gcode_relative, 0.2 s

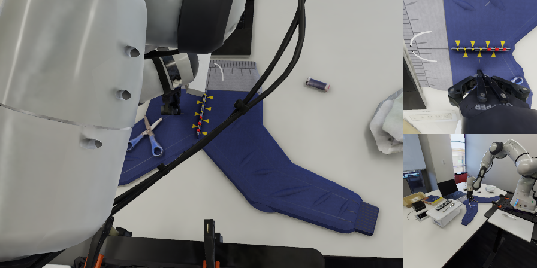R 568 25 28, 0 0 -100, -100 6 0, 1. Camera 4 -199 850, 51 16 -85, 9 -99 -13

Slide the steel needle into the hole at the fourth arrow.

G91 G1 X0.7 Y0.1 Z1.3 A1.5 B0.0 C0.2 S0.0
